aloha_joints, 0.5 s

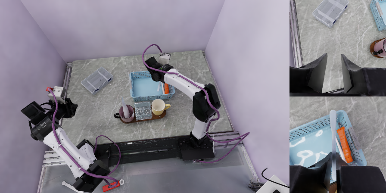R joints 34 103 85 -42 40 43, 402 -150 172, 68 -33 -65, -39 -92 5, 9. L joints 43 44 55 -57 47 35, 207 347 261, 85 -21 -48, -23 -97 2, 34. Camera -148 -1 940, 47 -3 -88, -10 -100 -2
[0.745, 0.762, 0.968, -0.996, 0.813, 0.613, 0.38, 0.585, 1.805, 1.490, -0.729, 0.706, 0.758, 0.10]

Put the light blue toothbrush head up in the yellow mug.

[0.745, 0.762, 0.968, -0.996, 0.813, 0.613, 0.39, 0.911, 1.386, 1.191, -0.532, 1.120, 0.677, 0.00]
